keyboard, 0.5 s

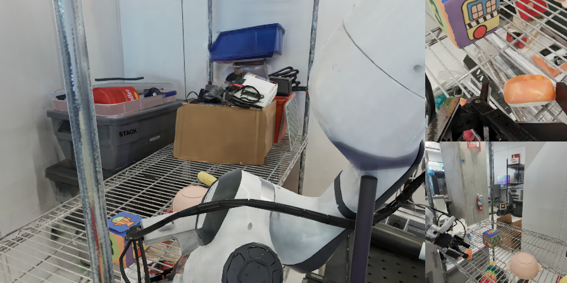R -69 448 524, -32 61 73, 91 0 41, 77. Camera 469, 0 31 95, 100 0 0

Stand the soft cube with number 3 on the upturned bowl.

> x1
